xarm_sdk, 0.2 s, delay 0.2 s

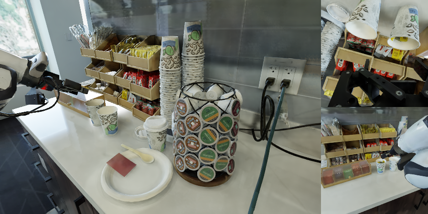R 639 68 189, 70 -42 -58, 35 91 -23, 88. Camera 38 -473 453, 86 29 -42, 30 -95 -4
arm.set_servo_cartesian([638.8, 68.2, 188.9, -158.2, 51.1, 176.2])
arm.set_gripper_position(850)

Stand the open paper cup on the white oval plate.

arm.set_servo_cartesian([604.7, 25.8, 153.3, -174.6, 50.7, 158.9])
